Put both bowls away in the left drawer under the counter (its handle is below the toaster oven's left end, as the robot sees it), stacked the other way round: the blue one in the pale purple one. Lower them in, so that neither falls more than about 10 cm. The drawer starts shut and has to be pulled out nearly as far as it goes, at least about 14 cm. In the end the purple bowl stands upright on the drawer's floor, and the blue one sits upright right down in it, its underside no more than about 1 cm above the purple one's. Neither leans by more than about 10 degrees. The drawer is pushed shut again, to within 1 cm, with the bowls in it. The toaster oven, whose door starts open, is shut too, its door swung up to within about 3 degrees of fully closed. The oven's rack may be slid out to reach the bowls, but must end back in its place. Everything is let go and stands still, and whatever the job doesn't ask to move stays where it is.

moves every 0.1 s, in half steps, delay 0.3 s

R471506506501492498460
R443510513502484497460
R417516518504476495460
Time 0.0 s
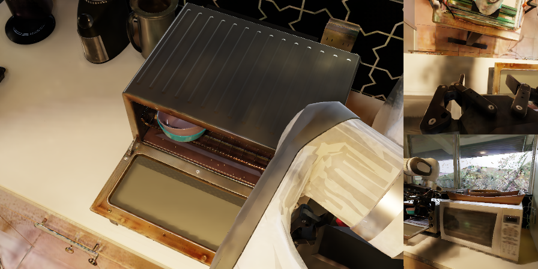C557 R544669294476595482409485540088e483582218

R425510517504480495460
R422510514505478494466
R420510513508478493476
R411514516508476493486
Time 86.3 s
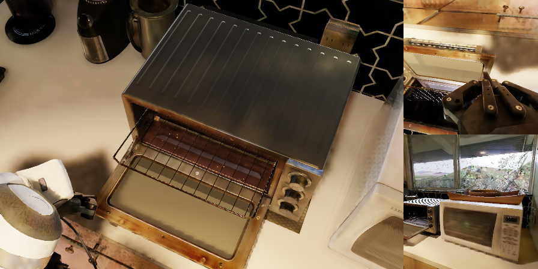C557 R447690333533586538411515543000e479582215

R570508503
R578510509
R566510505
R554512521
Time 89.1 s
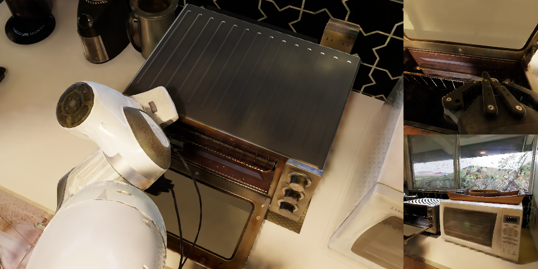C557 R484691368533587536411516543000e481584239

R491498508
R491498508
R491498508
R468498489
R447498468
R425498447
R424498441
R423500420
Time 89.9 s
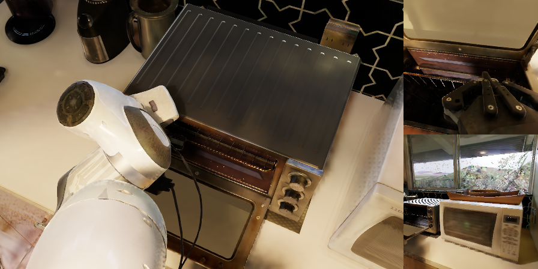C557 R484691368532588536411515543000e480584239

R431504401
R429508387498506499500
R445508394498506499500
R447508391498506496500
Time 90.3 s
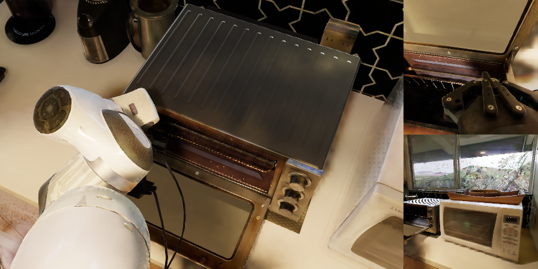C557 R474690366530587538409513540000e479584237

R449510387499508494500
R446512382499508492500
R458510396500508490500
R461512396506504482500
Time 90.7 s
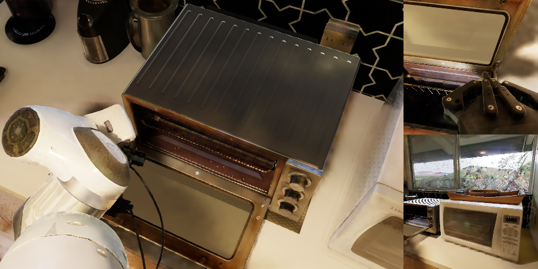C557 R464690358528588539409511540000e478583231

R463512395515502474500
R460516393518502469500
R457518388521500466500
R458518389524500465500
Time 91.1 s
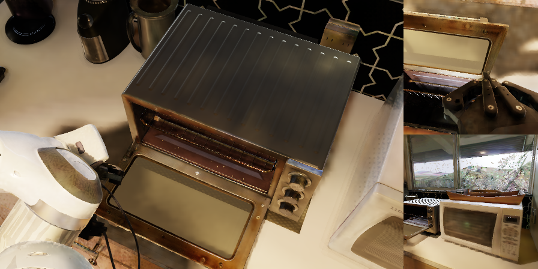C557 R454691349530586541409513539000e477582226

R467516398524500465500
R480534410523502470500
R490554423520502473500
R501562438517502478500
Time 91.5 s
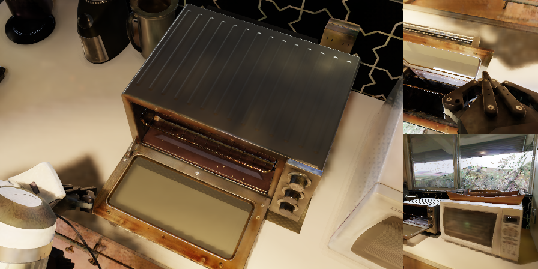C557 R443694338540578549410522538000e474582222

R513582460512504484500
R521592478508504489500
R527602490506506492500
R526578492505506494500
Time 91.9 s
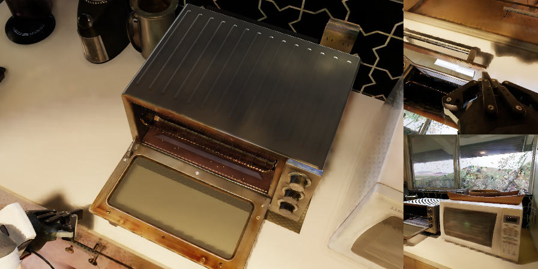C557 R438700330546569556412528538000e472583223

R534552515505506494500
R538526539505504494500
R537488540506504495500
R536462529506504495500
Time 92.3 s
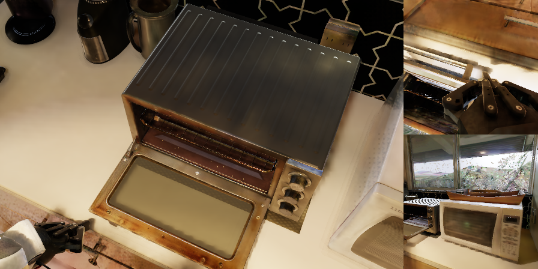C557 R439712329548568556413530538000e469584233

R526426515505502496500
R524394505504500498500
R530364510504502501500
R536346515505502504500
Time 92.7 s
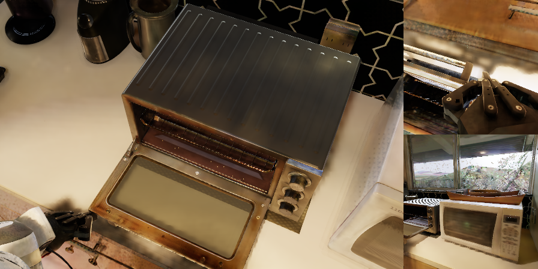C557 R442712336549567556413529540000e470585237

R545348526502502507500
R552360534497504510500
R558378546492504511500
R559394554488506513500
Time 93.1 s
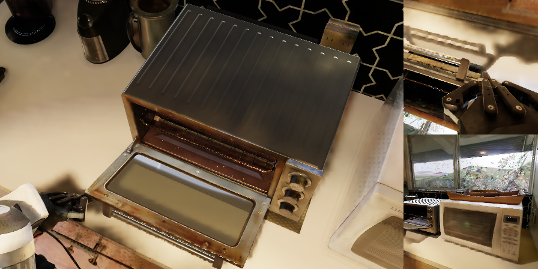C557 R442696341547568556413527541000e472583228

R556420559486506512500
R549442561486504512500
R539462554487504510500
R532480551486504509500
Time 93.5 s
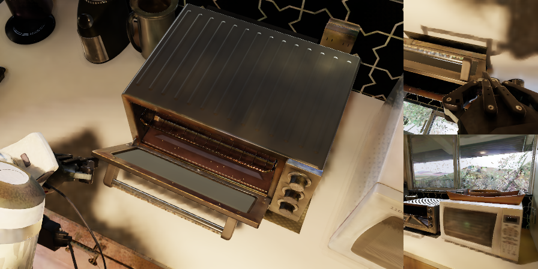C557 R449676350544573553412522542000e475582220

R522494544486502509500
R518502536487502508500
R512510521489502504500
R509512514490502503500
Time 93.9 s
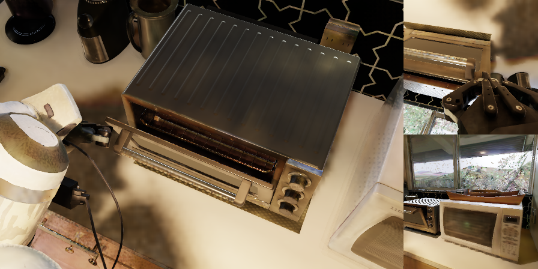C557 R456666361540577549411519542000e476582223

R506512509492502504500
R505512506492502504500
R505510504492504504500
R506512502493502502500
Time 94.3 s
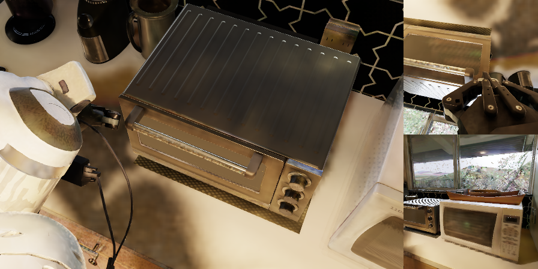C557 R459665367538580547411518542000e476583229

R504512501492502501500
R506512499492502501500
R504512495492502501500
R503512490493504502500
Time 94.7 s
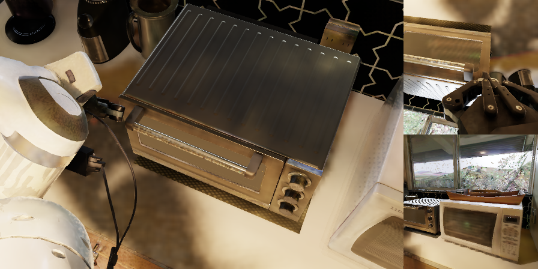C557 R460664370537581546411517542000e476583231

R501514486493504502500
R500514483494504501500
R500514483493502500500
R500514483494502498500
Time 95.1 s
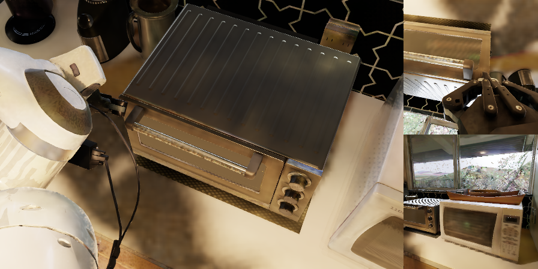C557 R461664372536582545411516542000e476583233

R500514483494502498500
R502512484494502498500
R502508484
R500504487
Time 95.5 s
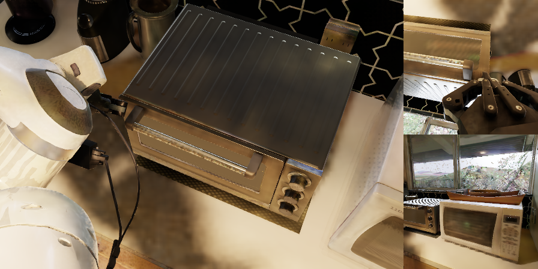C557 R461665372536582545411516542000e476583233

R498500489
R496500492
R495498494
R496498495
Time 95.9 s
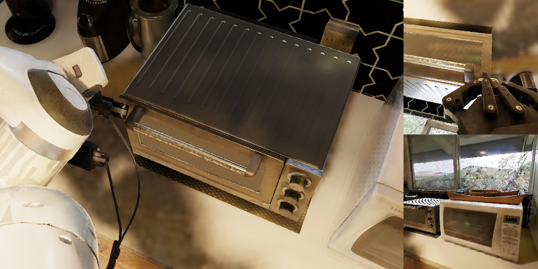C557 R461666371536583543411517542000e476583234

R498498496
R501498496
R501498496
R501498496
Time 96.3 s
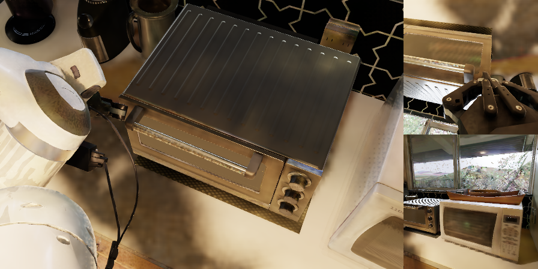C557 R461666371537583542411518542000e476583234

R501498496
R501498496
hold
hold
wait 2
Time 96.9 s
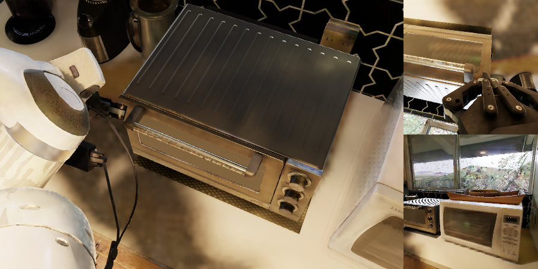C557 R461666370537583543411518542000e476583233

hold
hold
hold
R486488479498502503535
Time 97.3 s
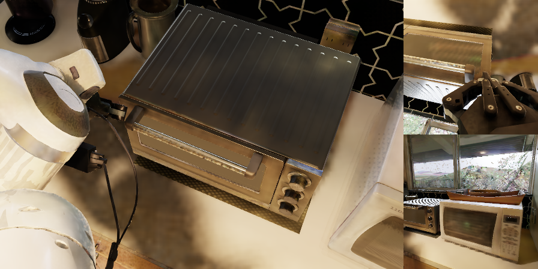C557 R461666370537583542411518542000e476583233

R471474456494502508535
R468468449492502507532
R464460438492500507522
R466460435491500506513
R470466440491500506500
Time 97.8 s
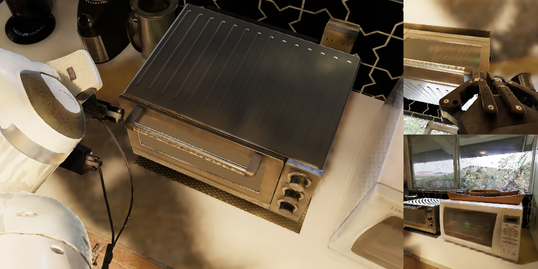C557 R458665367535584541411516543018e476583231

R481476458493498502500
R485480466494498501500
R489486472494498501500
R488488473
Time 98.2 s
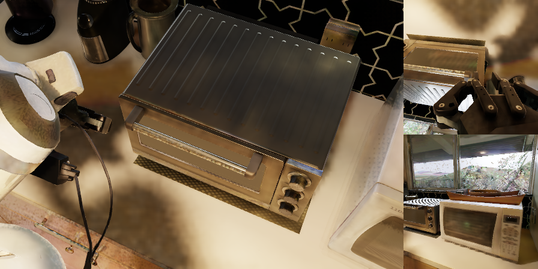C557 R452659358532587537411514544035e477582224

R488488476496498502500
R490488480
R492488484496498502500
R494490485
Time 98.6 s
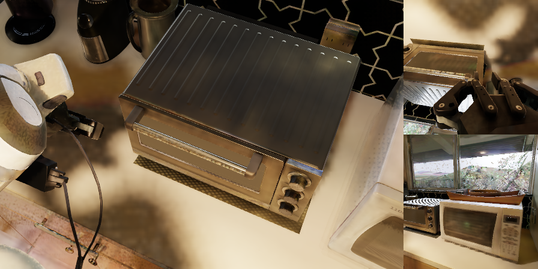C557 R450657353531588535411514543035e477582221

R494490488
R494490488497500500500
R496492492
R498494496
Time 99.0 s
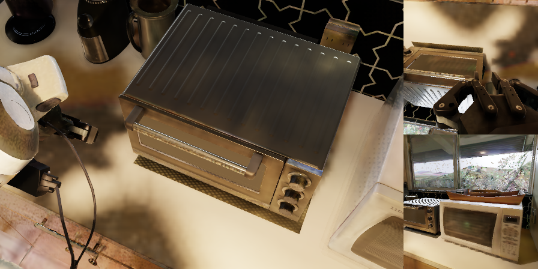C557 R448655350530589534411513543035e477582219

hold
hold
R502498504
R501498506
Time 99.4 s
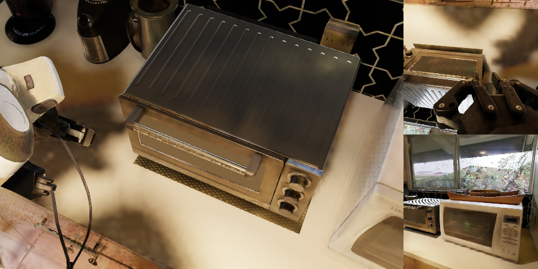C557 R448654349529590533411513544035e477582218

R501498506
R501498506
R501498506
R501498506
R501498506
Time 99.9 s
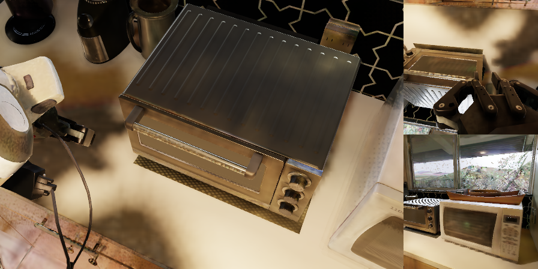C557 R448654349529590533411513543035e477582218

R501500506
R501500506
R500502503
hold
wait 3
